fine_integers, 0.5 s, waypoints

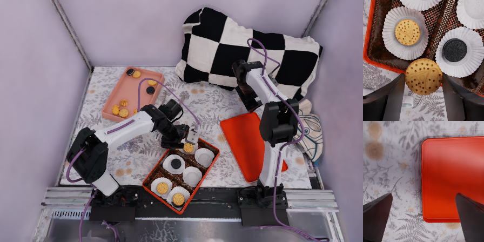R 413 -281 122, 14 -48 -87, -95 -30 1, 89. L 210 49 110, -10 -48 -87, -96 26 -4, 48. Camera -180 6 971, 50 2 -86, 1 -100 -2
41341,-28114,12238,22378,-16278,5818,8920,21030,4946,10997,16345,-21660,4738,4798

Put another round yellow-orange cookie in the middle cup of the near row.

41332,-28137,12251,22375,-16272,5822,8920,17749,3561,11515,15009,-22099,4317,3506
